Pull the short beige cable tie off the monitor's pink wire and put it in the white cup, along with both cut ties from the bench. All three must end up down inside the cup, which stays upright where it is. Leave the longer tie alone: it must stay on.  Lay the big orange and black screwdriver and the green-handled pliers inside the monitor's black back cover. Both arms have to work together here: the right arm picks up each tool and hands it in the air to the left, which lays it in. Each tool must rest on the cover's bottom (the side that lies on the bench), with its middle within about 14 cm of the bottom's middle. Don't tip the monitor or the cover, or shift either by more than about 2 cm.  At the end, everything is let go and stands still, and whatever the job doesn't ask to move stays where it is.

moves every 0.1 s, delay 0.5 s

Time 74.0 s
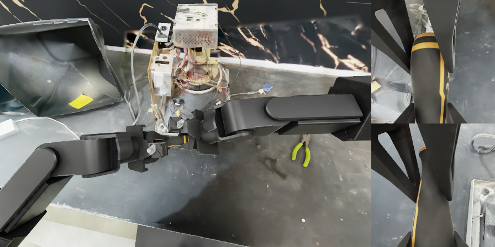C560 R495591291435575506493485599030e603544295 L487591291568563539507547412025e393580232

R523482502501503500512 L498500501
R521489506502507500505 L483501502500497499490
R521495502501509500500 L468501503499495499490
R522497500500508500500 L461504506499493502490
R522502499499510501500 L463502511500490500490
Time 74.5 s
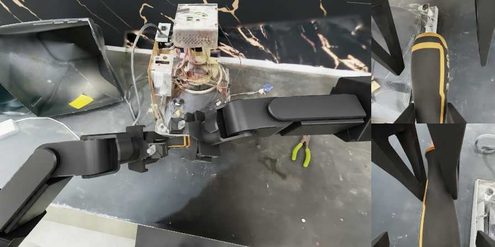C560 R498589289435575505493488599077e606542293 L487591290568563538507547412025e392579231

R522505499500513501500 L463503513499487497490
R520506498499510500500 L466506511498489499490
R520507496499510500500 L462507515498487500490
R522507501500514501500 L461505518498484497490
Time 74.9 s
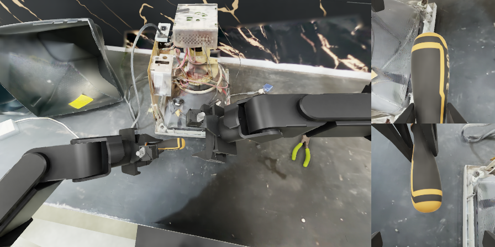C560 R506585290435575512503487599081e614539288 L480592290567563540510545411025e388575225

R521509496498511500500 L465508513497486499490
R521508497499511500500 L466508513497487498490
R521507501500514501500 L463505516498485496490
R520509497498511500500 L465506513498486498490
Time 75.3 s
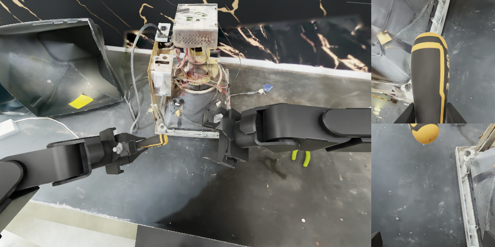C560 R513586291437574522519487597081e620541281 L470592293565559548525543413025e383569217

R520508497499510499500 L465506513497486498490
R522506500501513500500 L463504516497485496490
R520508497499511500500 L466506515498487498490
R521509496498511500500 L466507515498486498490
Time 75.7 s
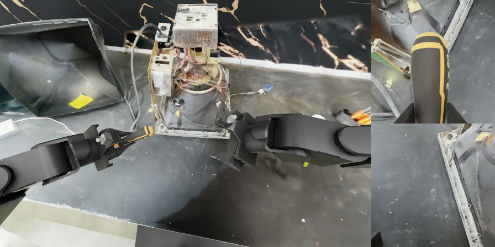C560 R521588291441574532537489592081e625542274 L458594297558558557543539418025e382567210

R522507500499513500500 L463505517498484496490
R521508497499510499500 L467505515498486496490
R520507498500510500500 L467507516498486496490
R522507500500513500500 L465507519498485495490
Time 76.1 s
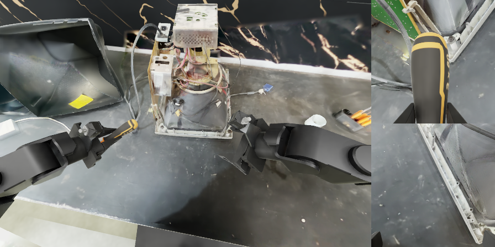C560 R527591290446574540549489587081e628544268 L448595301551558563556534424025e382565205

R521508498499511499500 L466506518498486497490
R519507498499511500500 L466505519498486496490
R523506500500513500500 L465502523499484495490
R521507497500511500500e507503481 L466501523500485497490
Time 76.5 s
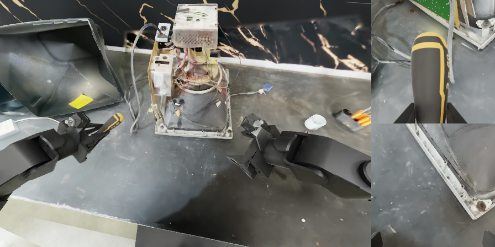C560 R534593290451574546562491578081e631544262 L438597306542558569568530433025e382565203

R521507498500511500500e506503482 L467502522500486495490
R523507499499513500500 L465503523499484494490
R521507499499511499500 L465502522499485496490
R521507498499511499500 L467501521500486496490
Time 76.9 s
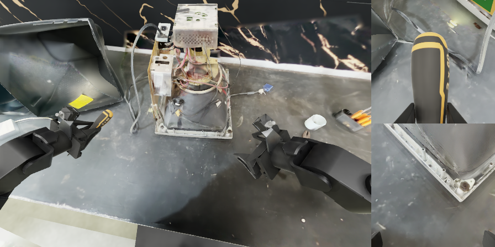C560 R542595290459574553574493567081e633545258 L427600310533560573580523445025e384567203

R523508498499513500500 L464503522499485495490
R520508497498511500500 L467502520499486495490
R521507497499511499500 L466502521500485496490
R523507498499513500500 L465503521499484495490
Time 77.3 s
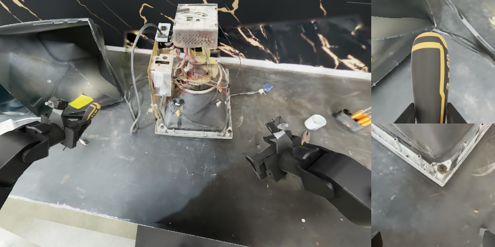C560 R549597290468574559584494554081e635547252 L416602318522561576590518460025e386570205

R520508496498511500500 L469502520499486495490
R521507498499511499500 L469502522500487495490
R523507499499513500500 L467504525500487495490
R521508498499511500500 L471505523500488495490
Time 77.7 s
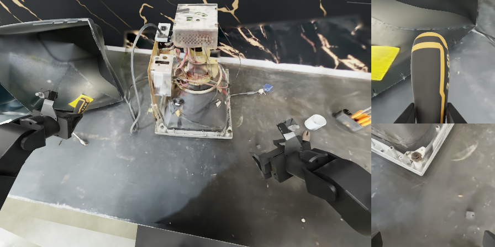C560 R557600290479574564593495537081e636547248 L404604325510562578597513477025e388574210

R522507498499511499500 L475506525499490496490
R525508499499512498500 L477509529499490496490
R522508498499511499500e502504482 L478509530499491496490
R523508498499512499500e502505480 L481510530499493497490
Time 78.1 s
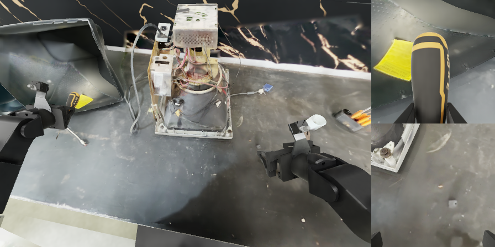C560 R565602289488575565598497521081e636548245 L393605333500563577599508494025e389577217

R524510499498513499500 L481512532498494497490
R522509500499512499500 L483513534498494497490
R523509501500513499500 L483513535499494498490
R522512498498514500500 L485517534499495497490
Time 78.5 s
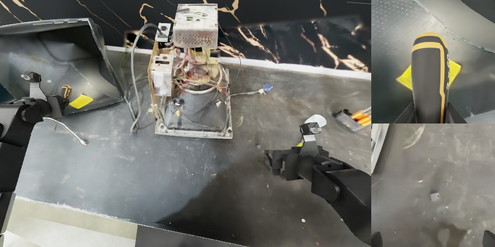C560 R570603289495575566600499508081e637549241 L386606342494564577600504505025e391578226

R518510499499512501500 L488517529498496497490
R520510500499513501500e496513478 L488519526498496498490
R524512498499515500500 L490520526499496498490
R518510500500512500500 L494517518498497497490
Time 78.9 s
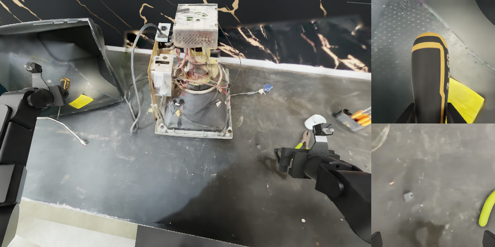C560 R580606288508576564599498489081e638550234 L378609355489565575599502513025e392578241

R517510499499511500500 L498516512498499498490
R520509499499512500500 L497515510
R518512497498512500500 L497514510
R512508498499507500500 L500509507
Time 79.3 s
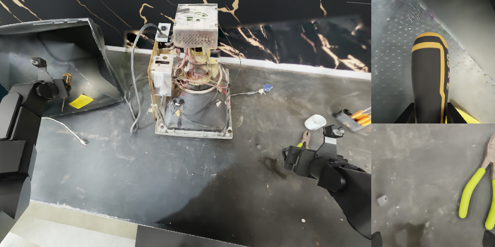C560 R587608288517577561597499474081e637552229 L375614365487565575599501516025e394576252

R509507498499506500500e495509488 L500506504
R510508496498507500500e494510487 L501505503
R509509498499507500500 L501505503
R510508498499506500500 L502505503
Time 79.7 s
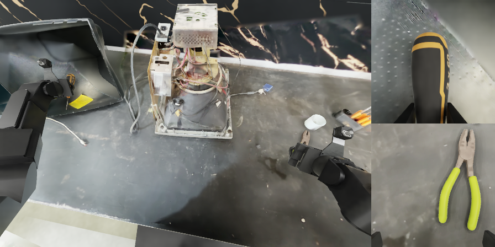C560 R594610288526577558592500460081e636556224 L373619370487566574599501517025e395574258

R511507498500506500500 L502505503
R509508496499506500500 L502506503
R508509495498506500500 L502506503
R505506497498503500500 L502504502
